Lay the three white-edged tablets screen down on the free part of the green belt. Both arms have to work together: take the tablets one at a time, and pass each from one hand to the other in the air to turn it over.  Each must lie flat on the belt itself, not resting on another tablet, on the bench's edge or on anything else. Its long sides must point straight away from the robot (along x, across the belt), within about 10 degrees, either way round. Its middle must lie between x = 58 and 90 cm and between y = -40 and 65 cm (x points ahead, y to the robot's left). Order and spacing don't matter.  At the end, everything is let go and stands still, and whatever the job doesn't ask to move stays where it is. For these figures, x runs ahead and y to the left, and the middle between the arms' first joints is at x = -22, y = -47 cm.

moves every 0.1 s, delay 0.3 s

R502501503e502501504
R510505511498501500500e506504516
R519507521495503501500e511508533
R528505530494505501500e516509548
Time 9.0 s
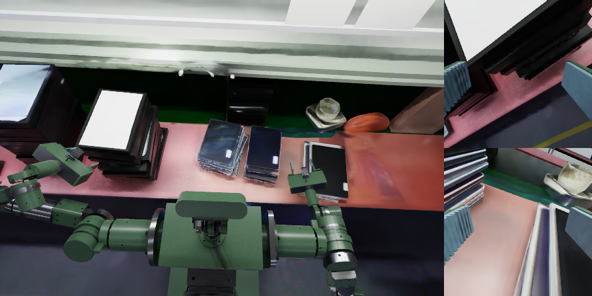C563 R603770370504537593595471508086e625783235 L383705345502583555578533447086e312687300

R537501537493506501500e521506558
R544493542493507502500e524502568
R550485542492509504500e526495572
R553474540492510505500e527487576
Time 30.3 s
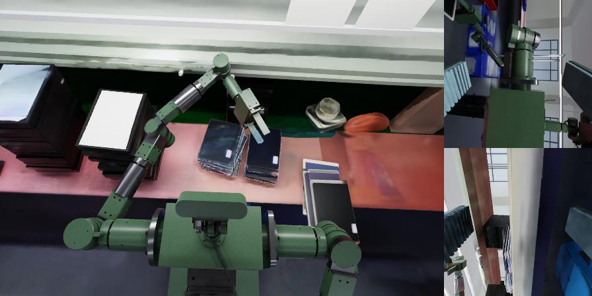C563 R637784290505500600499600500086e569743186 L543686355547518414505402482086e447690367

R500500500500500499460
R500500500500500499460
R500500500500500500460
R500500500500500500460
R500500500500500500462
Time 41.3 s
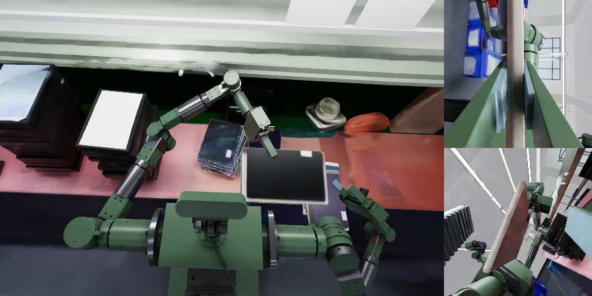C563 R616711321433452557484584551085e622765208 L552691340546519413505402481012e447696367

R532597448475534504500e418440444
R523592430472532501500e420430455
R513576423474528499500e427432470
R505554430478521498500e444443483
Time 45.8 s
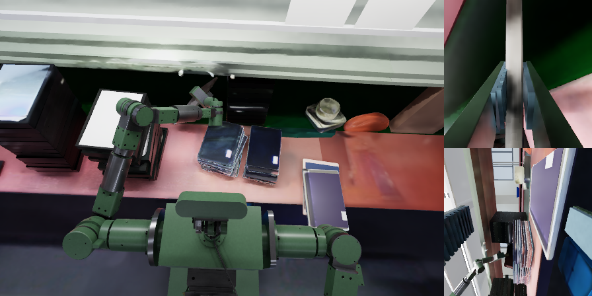C563 R633773280504500600499600500085e569725179 L479750448470569566565565461012e448653355

L496498512504505506490e515503493
L497498507503503503490e508501496
L498498503e502500498
L499499501
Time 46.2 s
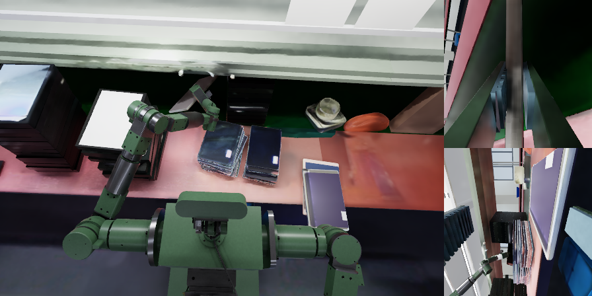C563 R633773280504500600499600500085e569725179 L477751456471559575552576461012e457655351

hold
L499498501
L499498501
hold
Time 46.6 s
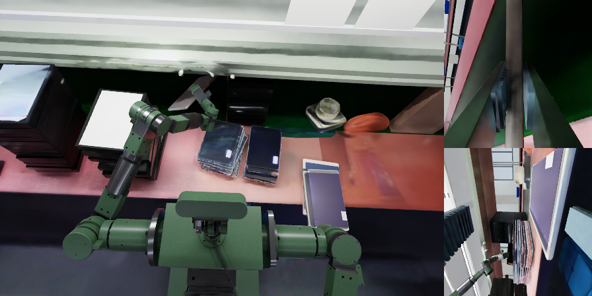C563 R633773280504500600499600500085e569725179 L477751457471558576552577461012e458656351

L494500503500499501490e499502502
L479504510500495501490e498509506
L458510518500490502490e498517511
L440515522501486503490e496526515
L426518523502483504490e495533518
L416521522502482505490e494540519
L412522518502482505490e493546519
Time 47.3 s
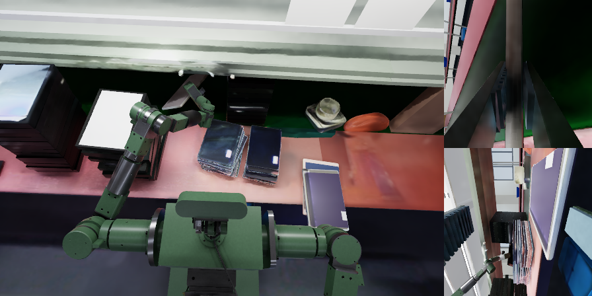C563 R633773280504500600499600500085e569725179 L461754464460556572554578470012e457663355

L413522513502482506490e492551517
L418521509502484507490e490556515
L427521505502487508490e490557511
L438520503502490508490e490557507
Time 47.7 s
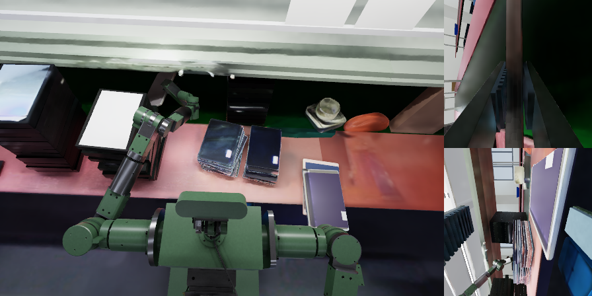C563 R633773280504500600499600500085e569725179 L423762475437549560554583488012e455681362

L451520501502493507490e490556503
L465521500501496507490e490552500
L477521500500499506490e490547497
L486521500499500505490e492541495
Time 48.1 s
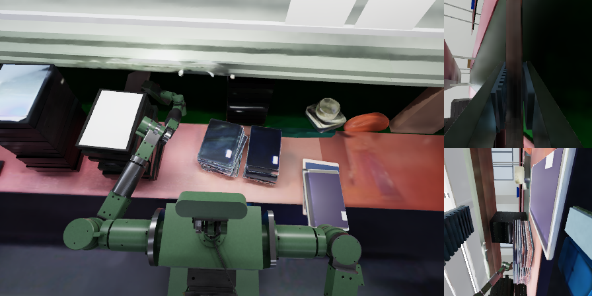C563 R633773280504500600499600500085e569725179 L395770478423539550545589501012e450705366

L494518500498501504490e492534495
L497515499498502503490e496524495
L499509499e499513496
L500503500e499505499
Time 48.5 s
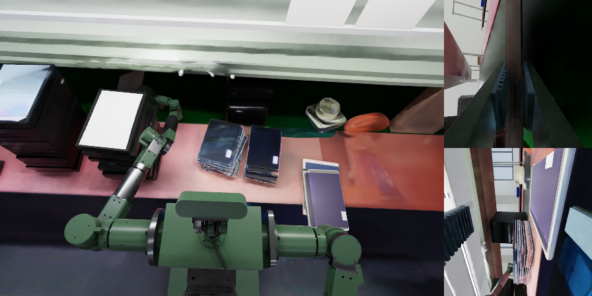C563 R633773280504500600499600500085e569725179 L389776479420533550539592501012e447721365

hold
hold
hold
hold
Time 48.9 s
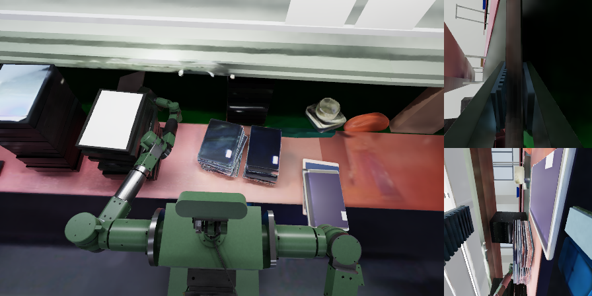C563 R633773280504500600499600500085e569725179 L388779479420532550536593499012e446727364

L500502499500500501540
L499503499501500501540
L499503499501500500540
L500503500500500500540e499496501
L501504500500500500525
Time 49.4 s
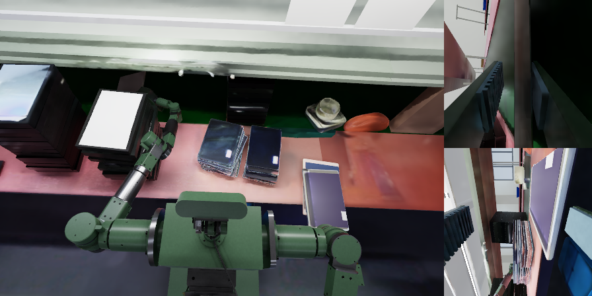C563 R633773280504500600499600500085e569725179 L388779479420531551535594500044e445728364

L500504499500500499508
L499503499
L500504500
L500504500
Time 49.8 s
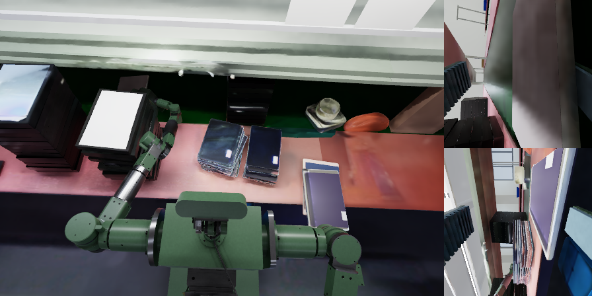C563 R633773280504500600499600500085e569725179 L388781479420531551536593499087e445728364

L500503499
L505502497
L511501494
L512500493
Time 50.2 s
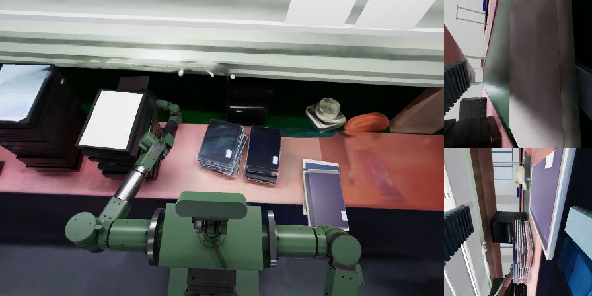C563 R633773280504500600499600500085e569725179 L388782478420531551536593499087e445728364

L512500494
L512500495
L511501494
L508501496
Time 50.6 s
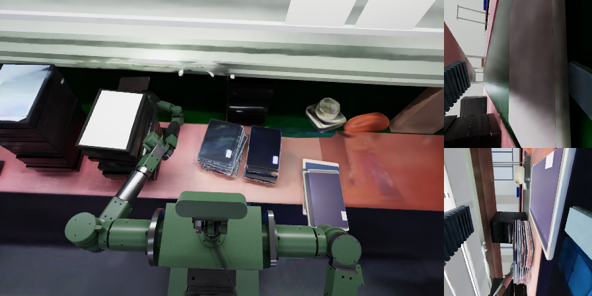C563 R633773280504500600499600500085e569725179 L392782476419531551535594500087e449727363

L507500497
L507501496
L507501496
L507500496
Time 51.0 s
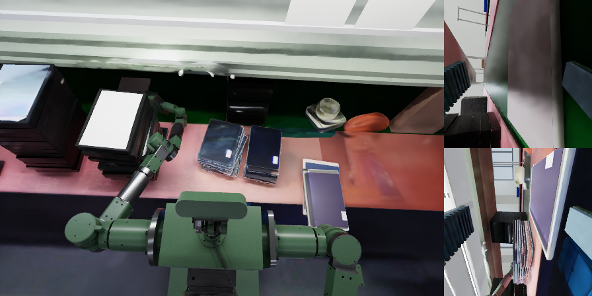C563 R633773280504500600499600500085e569725179 L396782474420530552535594500087e453726361

L506500497e504492500
L504501498e501493502
L505490497
L506479496
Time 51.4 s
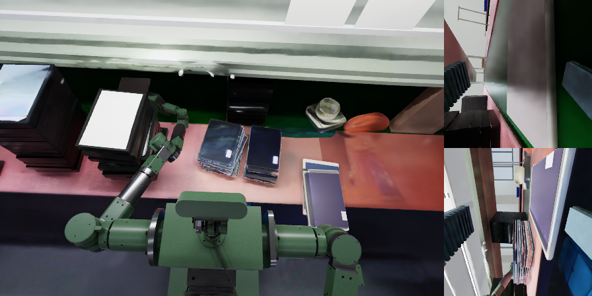C563 R633773280504500600499600500085e569725179 L399782472420530552535594500087e456723360

L505485499
L501496500
hold
hold
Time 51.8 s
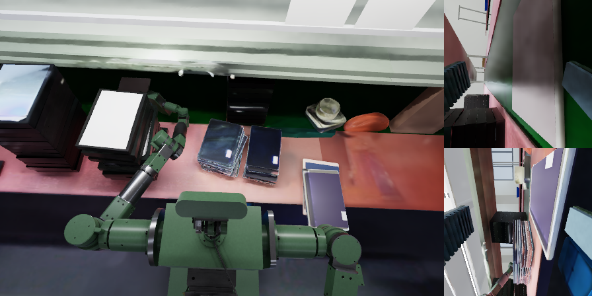C563 R633773280504500600499600500085e569725179 L401775472420530552535594501087e459718359

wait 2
Le500499500
L501499497499499499500e500494501
L503498495498498497500e500486503
L505495493497497496500e500479504
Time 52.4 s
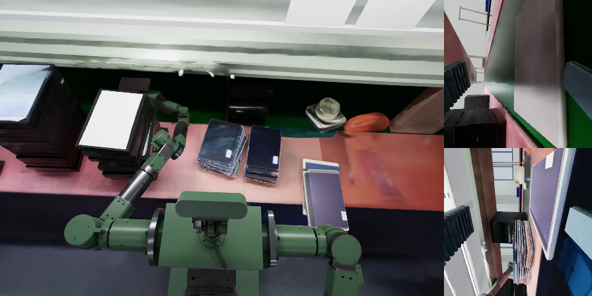C563 R633773280504500600499600500085e569725179 L401776471420530551535594500087e460717359

L509494491496497495500e501472504
L514493489495498494500e501466503
L521491487494499493500e501461502
L529488486493500493500e500458500
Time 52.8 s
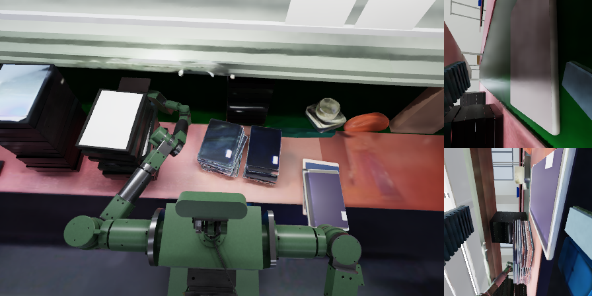C563 R633773280504500600499600500085e569725179 L403775468420537547541591497087e460708360

L538487485492501492500e499456498
L547483485493504492500e499453495
L554479484493506492500e499450492
L558475482493508493500e499452490
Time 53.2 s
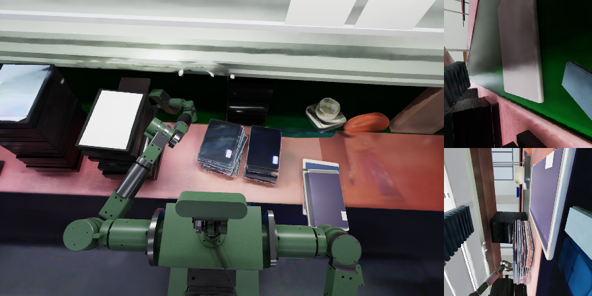C563 R633773280504500600499600500085e569725179 L413772462424549542549586489087e461693361

L563472479493510493500e499452486
L565468477493512494500e498453484
L565464476495513495500e497456483
L562465475496514496500e497460482
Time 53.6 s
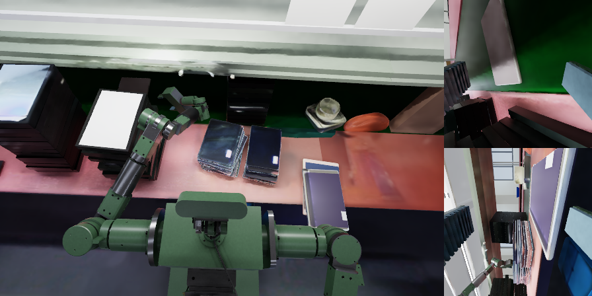C563 R633773280504500600499600500085e569725179 L440762451435563543556577471087e460670356

L557464475497514497500e497464481
L552467474498513498500e498470482
L544469476499511499500e498474483
L534474481500509500500e498480486
